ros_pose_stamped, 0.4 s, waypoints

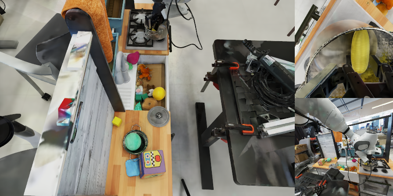R 628 -390 64, 26 9 -96, 75 61 26, 40. Camera 600 366 775, 4 -45 -89, -100 -7 0
pose: {position: {x: 0.6277, y: -0.3904, z: 0.0640}, orientation: {x: 0.429, y: 0.893, z: 0.098, w: 0.097}}
gripper: {position: 0.0401}

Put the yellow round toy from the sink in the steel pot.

pose: {position: {x: 0.6181, y: -0.3886, z: 0.1325}, orientation: {x: 0.419, y: 0.898, z: 0.095, w: 0.096}}
